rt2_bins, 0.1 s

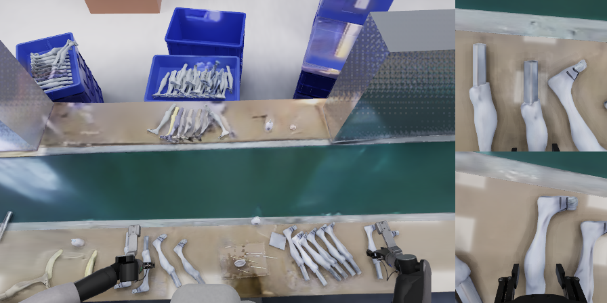R 274 -687 52, 35 -10 -93, 11 -98 15, 51. L 236 310 46, 12 3 -99, 11 -99 -2, 50. Camera 78 -29 1309, 49 -2 -87, -3 -100 1

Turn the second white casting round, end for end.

0 123 130 141 128 128 128 70 126 127 138 128 128 116 70
